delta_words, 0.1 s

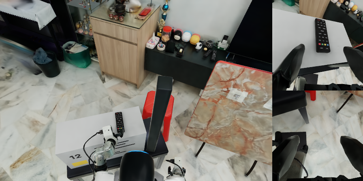R 284 1259 334, 12 89 44, 99 -8 -10, 76. L -114 934 457, 10 51 85, 94 -32 9, 76. Camera 1383, 1 77 64, 100 -1 0

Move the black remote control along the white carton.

L right 19 up 4 away 31 tipnear 5 ccw 2 tipleft 11
